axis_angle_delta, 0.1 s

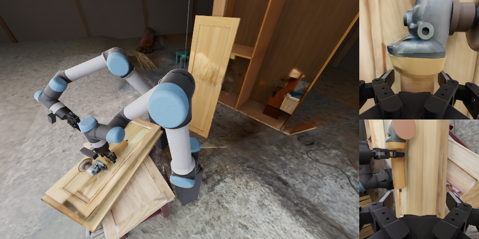R 555 -107 204, -51 57 -64, 42 -49 -77, 85. L 441 131 110, 0 0 -100, 65 -76 0, 72. Camera 256 740 842, -31 -69 -66, -91 41 0

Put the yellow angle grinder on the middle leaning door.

right position: 0.0 0.0 0.0; gripper: 8.5
left position: -0.1 0.1 1.2; rotation: 0.14 0.17 0.97 0.2; gripper: 7.2
